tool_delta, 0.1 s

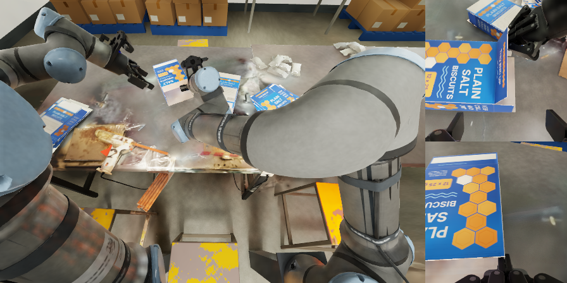R -98 540 635, -29 67 68, 92 0 39, 3. L -254 450 557, 54 79 28, 47 0 -88, 87. Camera 655, 1 86 51, 100 -1 0

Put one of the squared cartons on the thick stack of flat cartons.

R512500492500501500497 L500500500500500500499
